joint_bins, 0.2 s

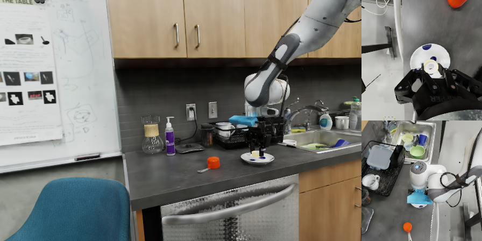R joints -10 12 12 -129 -6 142 95, 542 24 44, 0 -1 -100, 100 4 0, 45. Camera -111 626 305, 93 -35 -11, -36 -93 -7

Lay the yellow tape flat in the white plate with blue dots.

128 130 128 128 127 130 129 14
